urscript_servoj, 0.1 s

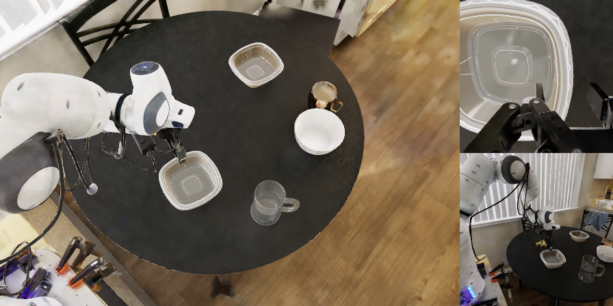R joints 5 37 5 -111 -22 138 48, 581 68 69, -8 -22 -97, 33 91 -24, 51. Camera 300 -384 1076, 35 29 -89, 64 -77 0
servoj([0.0940, 0.6407, 0.0843, -1.9314, -0.3905, 2.4160, 0.8383])
rq_move(108)

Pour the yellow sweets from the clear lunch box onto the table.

servoj([0.0851, 0.5079, 0.1110, -1.9619, -0.3519, 2.3169, 0.8053])
rq_move(1)
